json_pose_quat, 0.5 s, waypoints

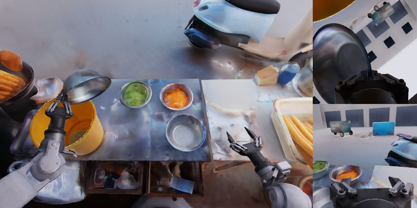R 419 -339 274, 93 24 -28, 24 -97 -2, 90. L 526 409 444, 99 11 7, -13 81 58, 10. Camera 153 1 974, 50 4 -86, 1 -100 -3
{"right": {"position": [0.419, -0.339, 0.274], "rotation": [0.080, -0.794, -0.093, -0.595], "gripper": 0.090}, "left": {"position": [0.526, 0.409, 0.444], "rotation": [0.683, 0.172, 0.660, 0.260], "gripper": 0.010}}

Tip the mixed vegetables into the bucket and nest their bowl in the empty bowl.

{"left": {"position": [0.558, 0.284, 0.369], "rotation": [0.639, 0.054, 0.765, 0.060], "gripper": 0.000}}
